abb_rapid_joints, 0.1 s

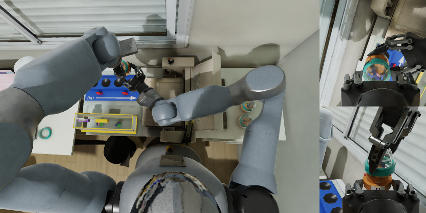R joints -151 -74 95 112 74 -5 58, 493 209 243, 74 63 -23, 66 -63 41, 64. L joints 80 79 -42 -108 -96 30 32, 479 215 288, 25 10 -96, -91 -31 -27, 64. Camera 145 9 1002, 22 5 -97, 1 -100 -5
T_ROB_R: MoveAbsJ [-151.5,-74.5,95.0,112.4,74.1,-4.9,58.1], vmax, fine, tool0;
T_ROB_R: g_MoveTo 63.9;
T_ROB_L: MoveAbsJ [80.2,78.7,-41.6,-107.6,-95.7,30.1,32.2], vmax, fine, tool0;
T_ROB_L: g_MoveTo 63.8;

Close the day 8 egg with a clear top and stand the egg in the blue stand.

T_ROB_R: g_MoveTo 23.1;
T_ROB_L: MoveAbsJ [81.5,78.1,-41.0,-106.1,-95.9,29.8,34.2], vmax, fine, tool0;
T_ROB_L: g_MoveTo 22.3;
